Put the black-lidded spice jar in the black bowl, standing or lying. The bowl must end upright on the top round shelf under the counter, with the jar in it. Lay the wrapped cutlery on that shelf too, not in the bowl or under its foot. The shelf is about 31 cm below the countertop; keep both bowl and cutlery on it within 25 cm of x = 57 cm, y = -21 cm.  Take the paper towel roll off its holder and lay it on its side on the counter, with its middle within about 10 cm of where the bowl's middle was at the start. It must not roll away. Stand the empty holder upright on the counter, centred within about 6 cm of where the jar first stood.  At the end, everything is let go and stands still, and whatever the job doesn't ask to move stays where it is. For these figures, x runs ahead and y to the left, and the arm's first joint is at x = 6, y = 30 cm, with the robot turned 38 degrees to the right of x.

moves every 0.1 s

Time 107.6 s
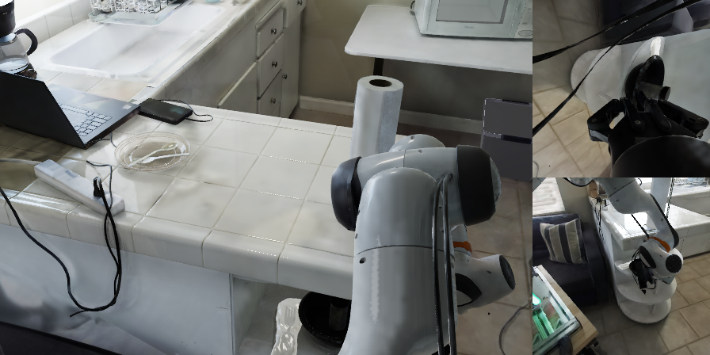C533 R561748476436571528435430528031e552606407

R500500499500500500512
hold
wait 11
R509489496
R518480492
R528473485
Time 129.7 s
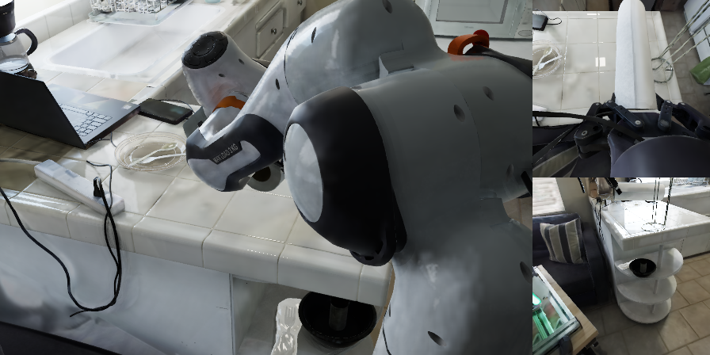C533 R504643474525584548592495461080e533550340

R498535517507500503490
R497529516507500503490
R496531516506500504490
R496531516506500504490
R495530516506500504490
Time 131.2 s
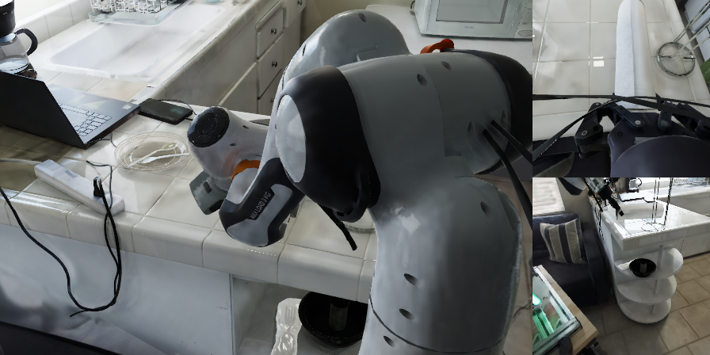C533 R505669476527582550592494461080e532554355

R493508511504500505490
R493509511503500505490
R493508511503500505490
R493506511503499505490
R494503512503499505490
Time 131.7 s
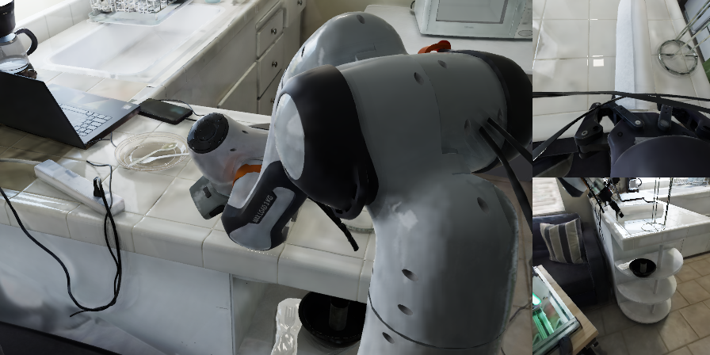C533 R505671476527582550592494461080e532554356

R494502512504499505490
R493501512504499505490
R493501512504499506490
R494500511503499505490
R495499509502499503490
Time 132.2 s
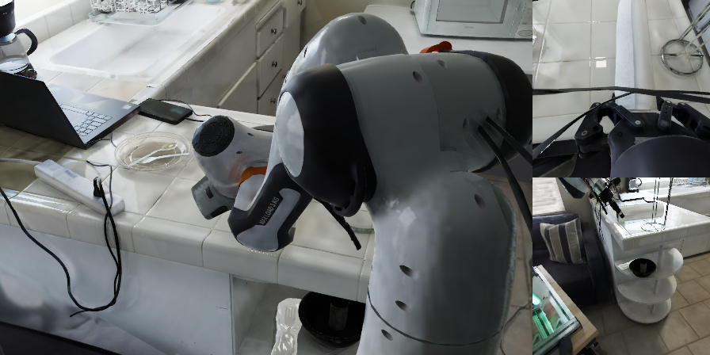C533 R505671477524582552592499461080e532555358

R496499506
R497499504
R498499501
hold
hold
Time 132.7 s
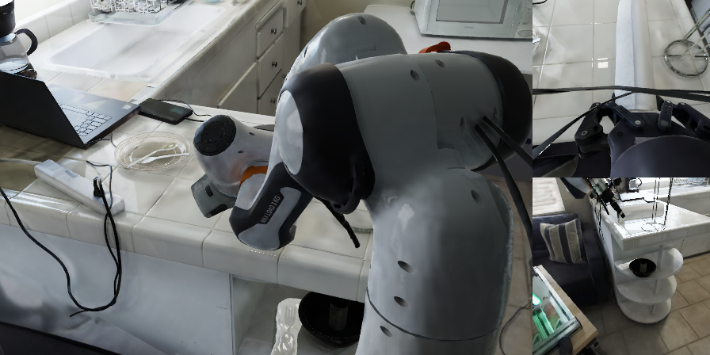C533 R504672479522582553592500461080e532555359

R500498499
R500498499
R500498499
R500498499
R500498499
R500498499
R501498499
R501499499
R502499499
R502499499
R502499499
R502499499
R502499499
R502499499500501500514
R502499499500501500507
R502499499500501500507
hold
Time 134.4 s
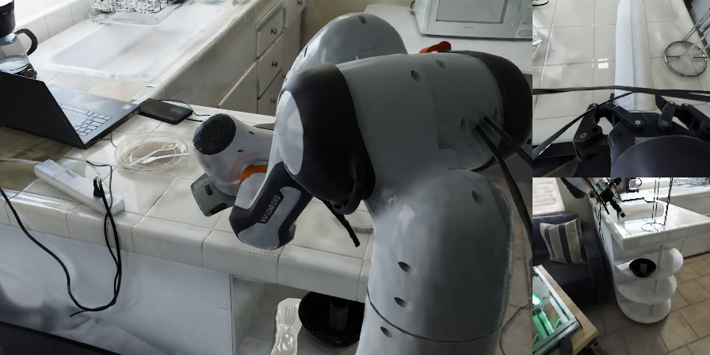C533 R504671479522582553592500461087e532555358

R500501498
R500502498
R499503498
R499503498
R499503498
R500502498
R500502499
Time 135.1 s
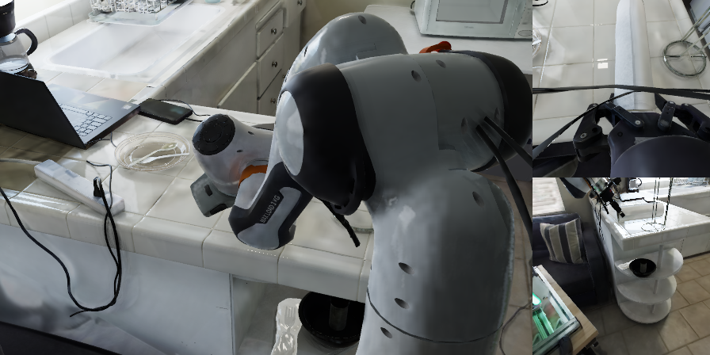C533 R504671479523582553592500461087e532555358

hold
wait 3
R500487500
R500474500
R499457499499501501500
R499443498499501502500
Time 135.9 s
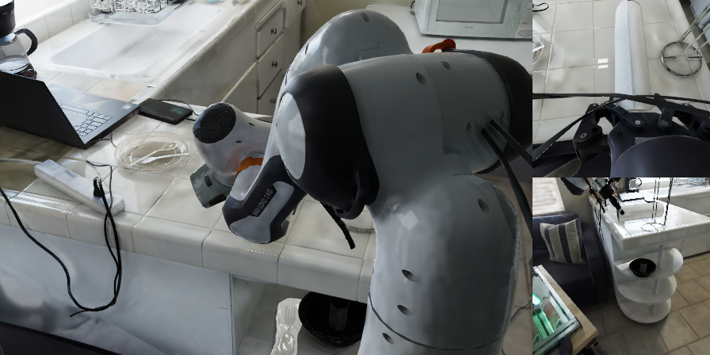C533 R504666479522583552591502458087e533554354

R501430495498505505500
R503423491496508509500
R512429489495511512500
R520438488494513515500
R530452488493514517492
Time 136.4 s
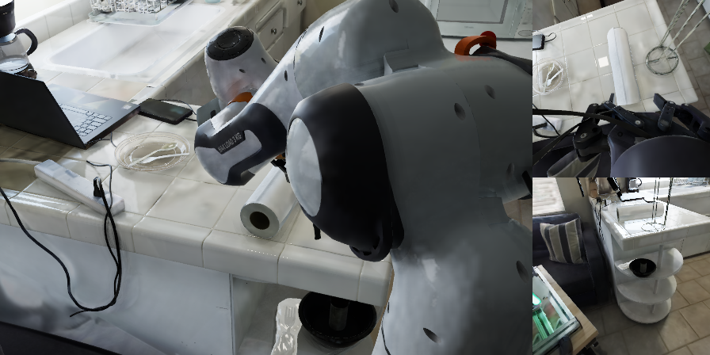C533 R506643475518588545584511446087e534550340

R538463490492515518492
R541468492492515518490
R541470493493515518500
R540470493493515518493
R540469493493516518500
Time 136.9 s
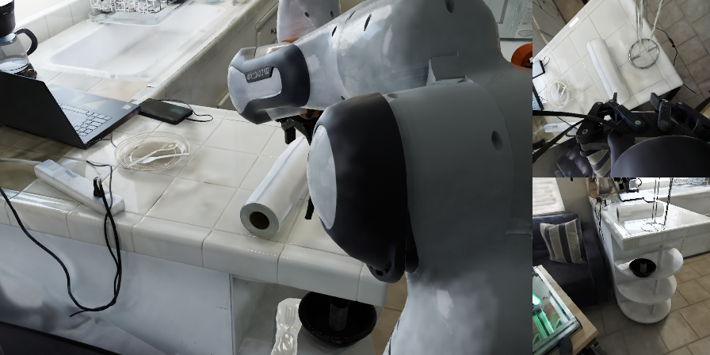C533 R523631470503595532563523426073e538550332

R541469494493516519492
R542468495493516519500
R543468495493516519493
R543468496494516519500
R543468496494516519493
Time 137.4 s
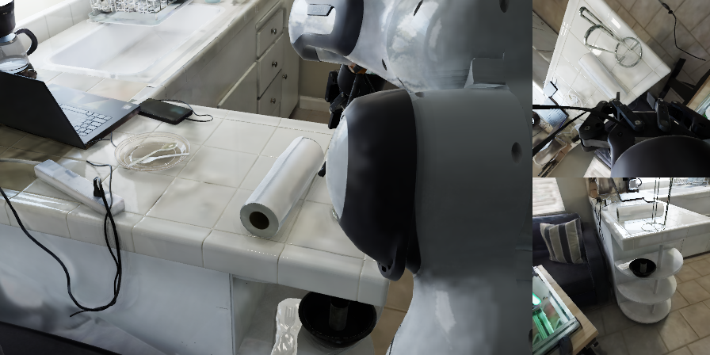C533 R538621466486596524536528411063e541550329

R544468496494516519500
R544468496493516519492
R545468497493517518500
R544470501493517518493
R543472506493518518500
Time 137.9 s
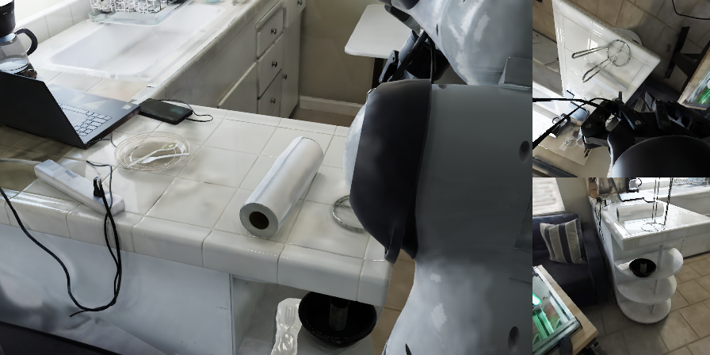C533 R552611461469593521512526404055e544550329

R539476513492518518494
R536479519492519518500
R530483530491519518500
R526486539491519518500
R519492547492517516500
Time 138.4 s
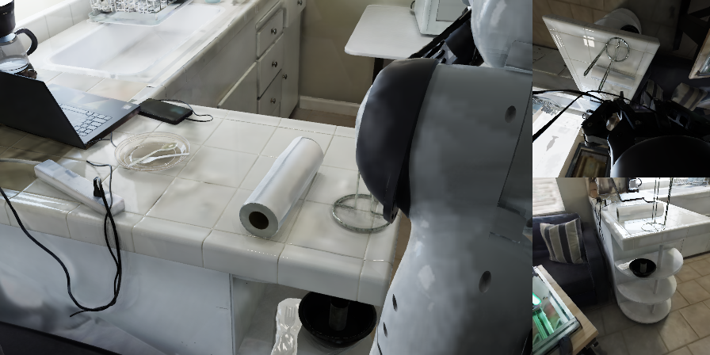C533 R562602465450583523481515403049e547551339

R514497550492515513500
R510500547493512510500
R509500537495508506500
R509500531496507505500
R509499526497506504500
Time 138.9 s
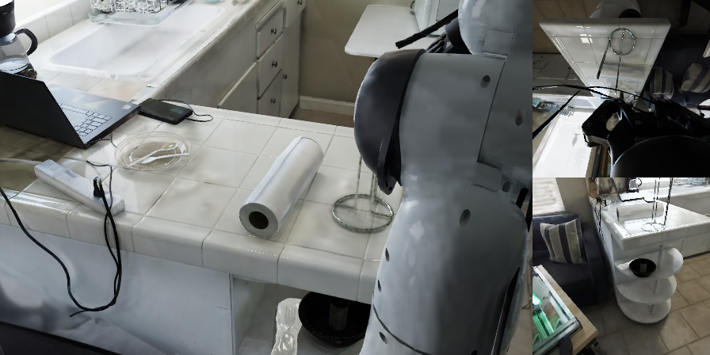C533 R562602477442578525467506406049e548553352

R510498523497506504500
R510499521497505503500
R510500520498504503500
R510501517498503502500
R510501516498503502500
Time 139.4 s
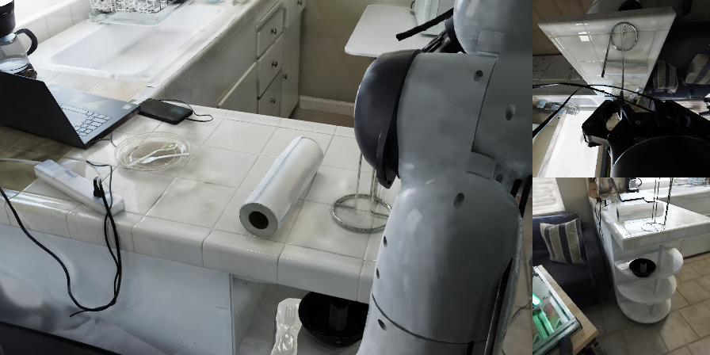C533 R561601482439575526463502407049e549555357

R509501516498504501500
R509501517498504502500
R509501514499503501500
R510502512
R510502509
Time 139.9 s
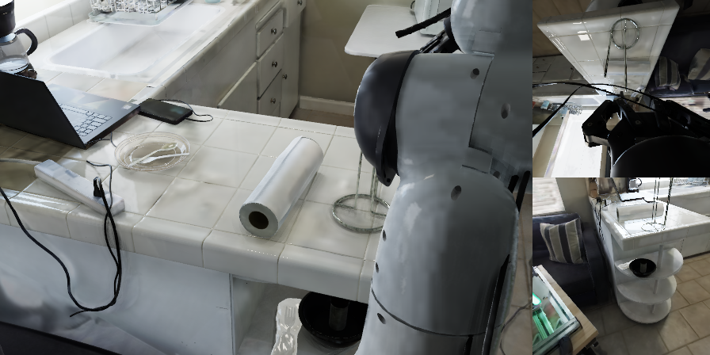C533 R561601484438574527460500408049e549556359

R510502508
R510501507
R510501507
R508502506
R505502505
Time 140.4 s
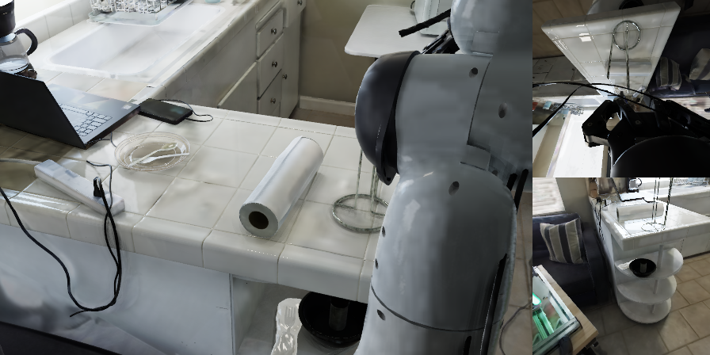C533 R563602486438574527459500409049e550556360

R502501503
hold
hold
hold
hold
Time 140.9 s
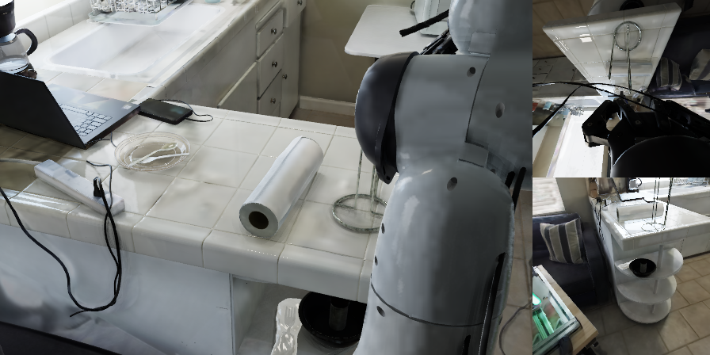C533 R564602486439574527459500409049e550557362

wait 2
R492509501
R484518504
R477526507500501500495
R474530510500502500495
R476527510
R480523508
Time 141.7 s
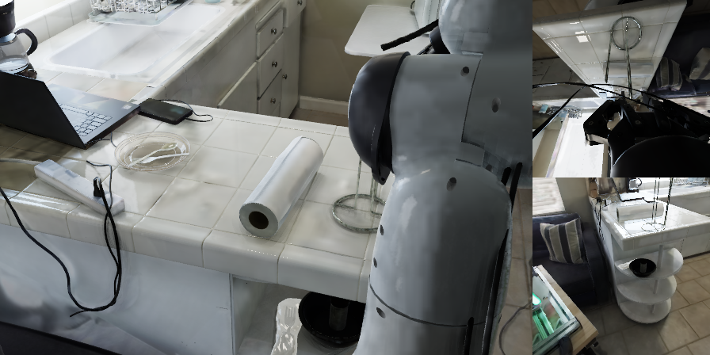C533 R557609489438574525460497409044e549557362

R485518506
R488515505
R489513505
R490511505
R491510504502501499495
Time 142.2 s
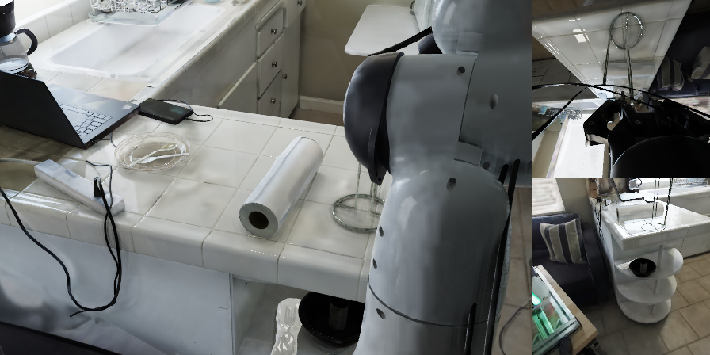C533 R554613490438574525459497409044e548557363

R491510504502501499495
R491511505503501499495
R491510505503501498500
R493508504
R494506502
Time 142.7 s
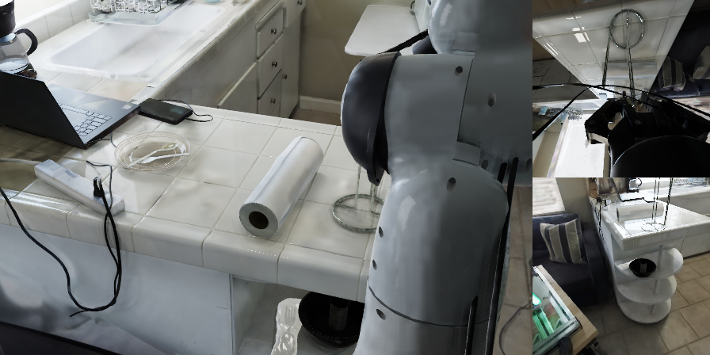C533 R552615491438574526459497409038e547557363

R496504501
R497504501
R497504501502500499461
R496503499502500499461
R497501498502499499464
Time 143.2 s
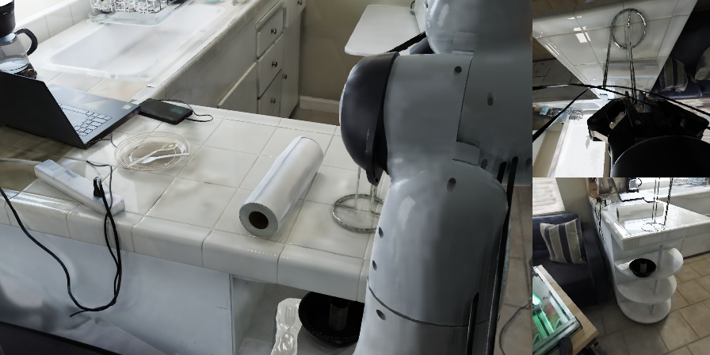C533 R552617492439574527458499409023e547557363

R498499497501499500473
R500498497501499500482
R501499498500500500490
R501499499500500500495
R501499500500500500495
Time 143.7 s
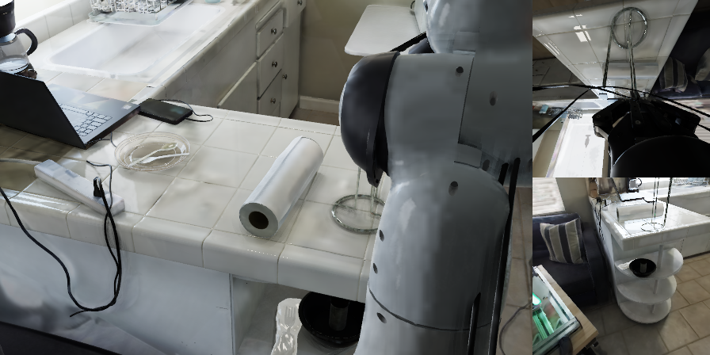C533 R551617491439574528458499409005e547556361

R501499500500500500495
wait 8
R501485500
R501471500
R500452500
R499439498
R494432498
R489432498497502499495
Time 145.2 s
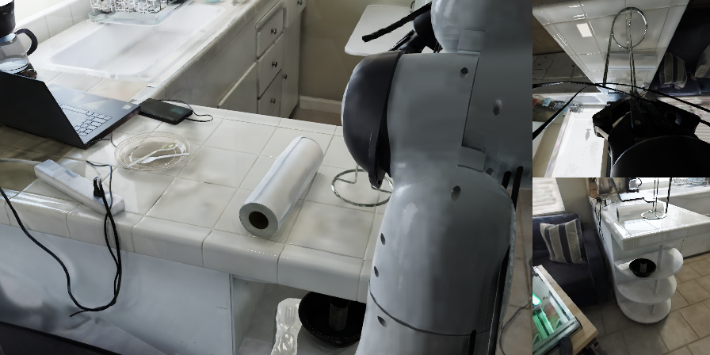C533 R550599491438573530459502409005e547555359

R474439500497504499495
R461447502496505499495
R450465502496506499495
R446479503496506499495
R448490504497507499495
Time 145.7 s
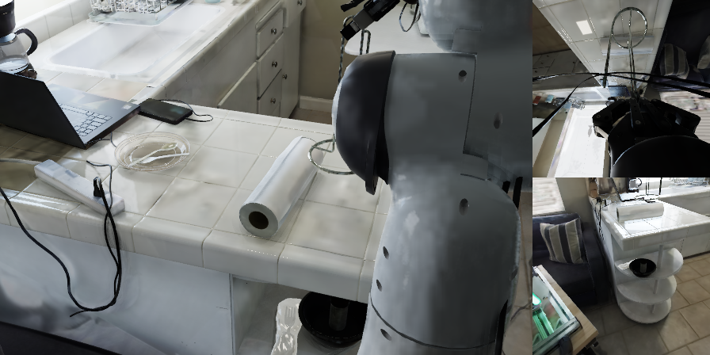C533 R536582491440573531454501411005e544554356

R464497504498506499495
R465501502498507499495
R463502501498508499495
R457502501499508500495
R463501500499507500495
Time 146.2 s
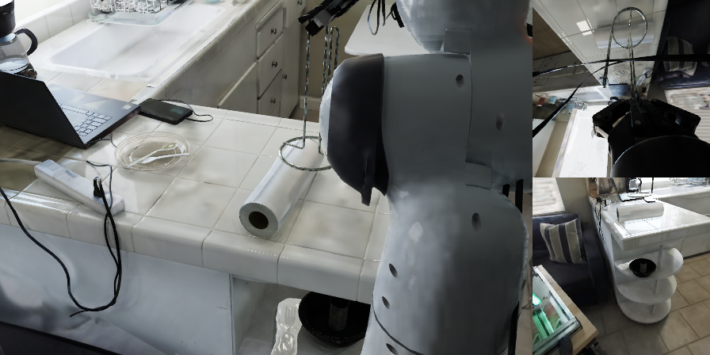C533 R521581493442574534449500414005e542553352

R461501499499507500495
R461501499499507500495
R456501500499508500495
R464501500499507500495
R462501500499507499495
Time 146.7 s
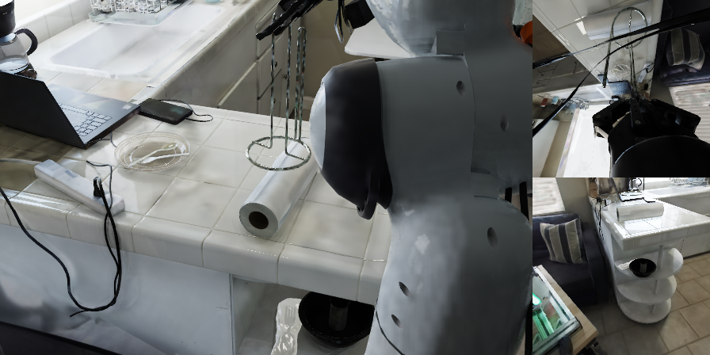C533 R506581493444574537444500417005e539552349

R461501500499507499495
R457500501499508499495
R464500501499507500495
R463500501499507500495
R462500502500507500495
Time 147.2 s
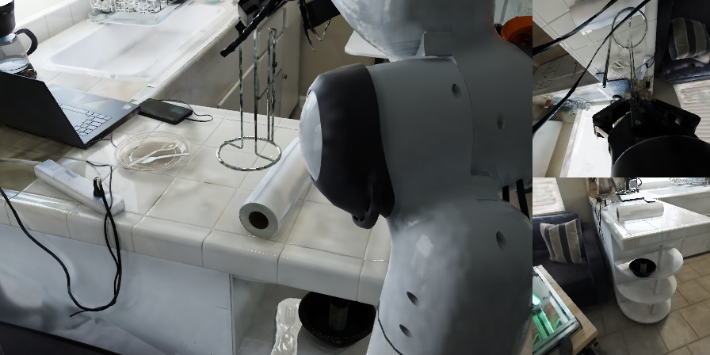C533 R491581493447574540439499421005e537552348

R458500503500508500495
R465500502500507500495
R463505502499507500495
R463510504499507500495
R462514505500507500495
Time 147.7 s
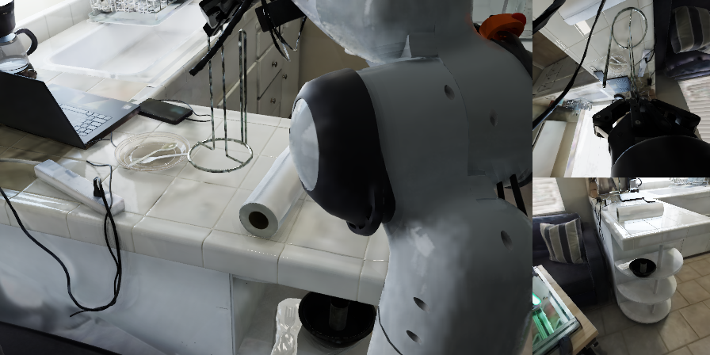C533 R477582492449574544434499425005e535552348

R464525506500507500495
R468534507500506500495
R479532507499505499495
R488536507499504499495
R494538507500503500495
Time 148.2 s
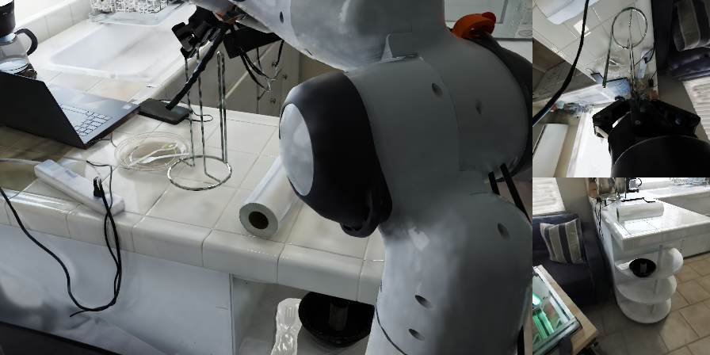C533 R468593493451575545431499427005e533552349

R497541506
R496542505
R495532503
R494527503
R494522503
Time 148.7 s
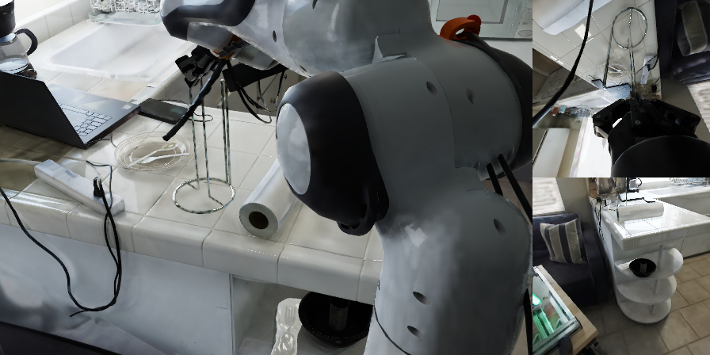C533 R468606493453575546430499429005e532552350

R494519503
R494516504
R494514504
R493511504
R493510504
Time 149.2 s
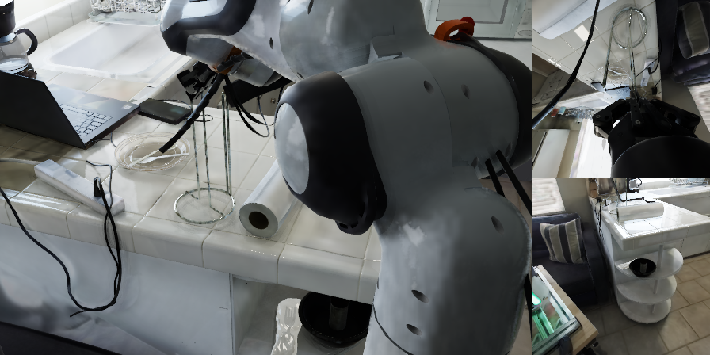C533 R469612493453575546430499429005e532552350

R493507504
R493507505
R494508505
R494509505
R493507505
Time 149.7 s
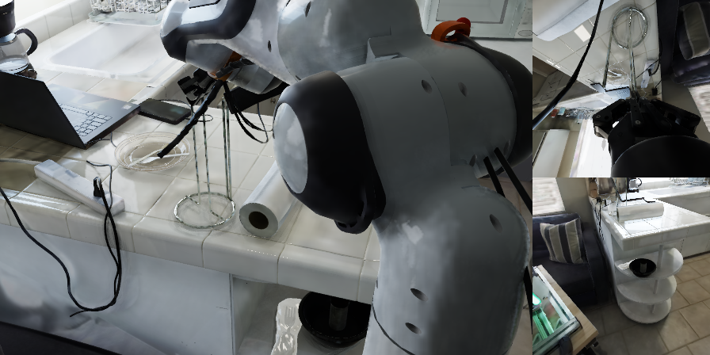C533 R469615493453575546430499429005e532553351

R493504505
R493501504
R493500504
R493500504
R494500504
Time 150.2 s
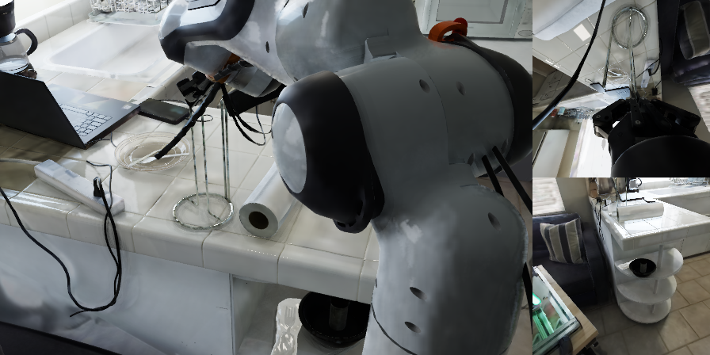C533 R468616493452575546430499429005e531553351

R496501504
R498500503
R499499503
R499498502
R499497502
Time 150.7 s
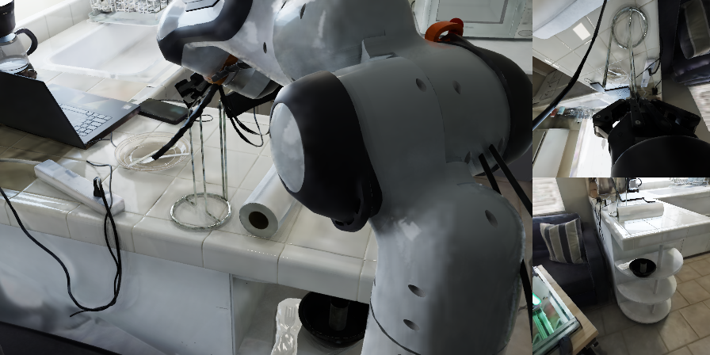C533 R467616494452574547430499429005e531553352

R500498501
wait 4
R500501500
R500502500
R500503500
R500503500
